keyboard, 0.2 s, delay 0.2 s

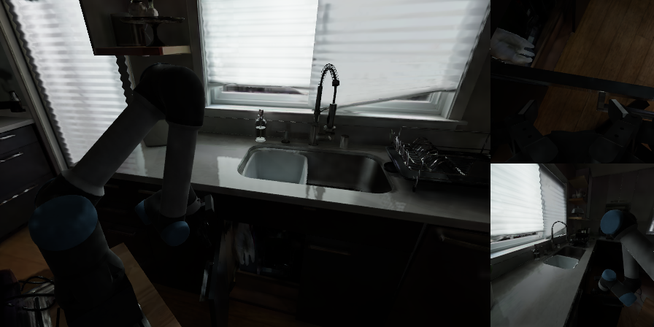R -160 698 725, 30 95 5, 17 0 -99, 85. Camera 549, -1 46 89, 100 2 0

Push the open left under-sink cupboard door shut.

-
